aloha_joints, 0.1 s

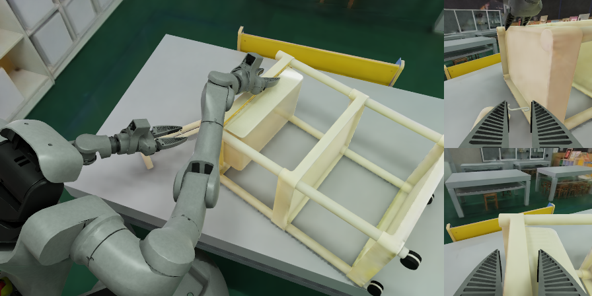R joints -8 19 -23 -60 22 -39 -40, 807 57 336, 86 -1 -50, -2 -100 0, 63. L joints 92 16 -8 -132 -6 20 -19, 459 187 225, 86 -33 -38, -38 -92 -6, 39. Camera -20 -412 1243, 43 36 -83, 64 -77 0
[1.611, 0.272, -0.132, -2.296, -0.103, 0.343, -0.331, 0.33, -0.146, 0.337, -0.403, -1.039, 0.375, -0.684, -0.701, 0.53]

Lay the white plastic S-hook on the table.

[1.594, 0.175, -0.062, -2.159, -0.056, 0.318, -0.201, 0.29, -0.134, 0.309, -0.453, -1.038, 0.448, -0.671, -0.728, 0.53]
